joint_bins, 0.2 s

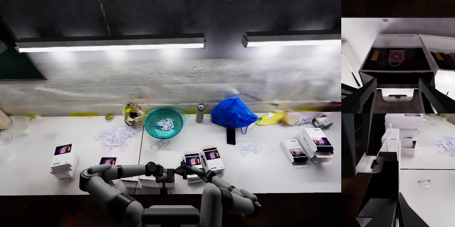R joints -11 56 -47 -108 27 -19 -47, 340 -4 178, 0 98 -21, 100 0 0, 2. L joints -70 51 -92 -127 -45 -12 -64, 281 48 204, 11 0 -99, 0 100 0, 50. Camera -90 -18 1289, 65 2 -76, 0 -100 -3

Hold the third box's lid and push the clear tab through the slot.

128 128 128 128 128 128 128 0 128 128 127 128 128 129 128 112
